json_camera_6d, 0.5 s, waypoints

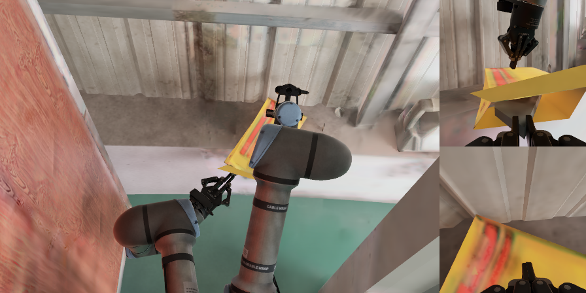R 225 -111 2099, 5 -4 100, 99 12 -5, 1. L 36 108 2057, 68 -67 29, 73 63 -27, 11. Camera 2564, 0 -39 -92
{"right": {"position": [0.225, -0.111, 2.099], "rotation": [0.116, -0.992, -0.041, 0.992, 0.118, -0.046], "gripper": 0.001}, "left": {"position": [0.036, 0.108, 2.057], "rotation": [0.001, -0.391, -0.920, 0.731, 0.629, -0.266], "gripper": 0.011}}

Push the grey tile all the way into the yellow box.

{"right": {"position": [0.225, -0.111, 2.099], "rotation": [0.116, -0.992, -0.041, 0.992, 0.118, -0.046], "gripper": 0.000}, "left": {"position": [0.047, 0.092, 2.061], "rotation": [0.001, -0.389, -0.921, 0.730, 0.630, -0.265], "gripper": 0.010}}
